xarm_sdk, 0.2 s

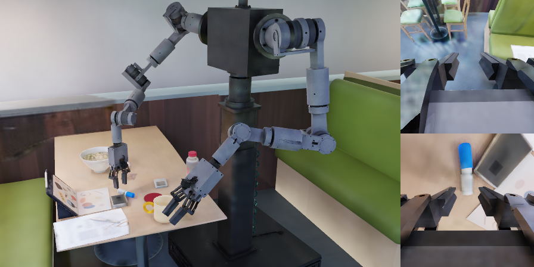R 550 -278 56, 1 0 -100, 89 45 1, 42. L 601 442 287, 73 -3 -68, -1 -100 2, 39. Base. Camera 1016 1381 934, -46 -82 -34, -87 48 0
right.set_servo_cartesian([549.8, -277.7, 56.4, 179.7, 0.0, 116.6])
right.set_gripper_position(477)
left.set_servo_cartesian([601.0, 441.6, 286.6, 178.2, -47.0, 0.5])
left.set_gripper_position(452)
base.move(0.0, 0.0, 0.0)

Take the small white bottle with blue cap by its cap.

right.set_servo_cartesian([550.0, -277.5, 53.6, 179.6, 0.0, 116.6])
right.set_gripper_position(490)
left.set_servo_cartesian([600.9, 441.7, 286.5, 178.2, -47.0, 0.5])
left.set_gripper_position(470)
base.move(0.1, 0.0, 0.0)
